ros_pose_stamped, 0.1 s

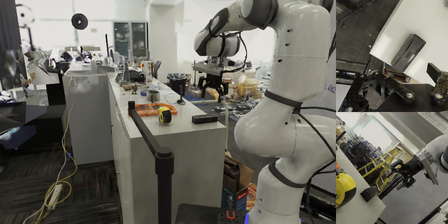R 549 179 118, 5 8 -100, 51 85 10, 87. Camera -600 208 411, 94 15 -30, 15 -99 0
pose: {position: {x: 0.5492, y: 0.1787, z: 0.1179}, orientation: {x: 0.266, y: 0.963, z: 0.046, w: 0.016}}
gripper: {position: 0.0873}

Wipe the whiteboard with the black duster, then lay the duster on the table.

pose: {position: {x: 0.5554, y: 0.1907, z: 0.1009}, orientation: {x: 0.381, y: 0.921, z: 0.058, w: -0.053}}
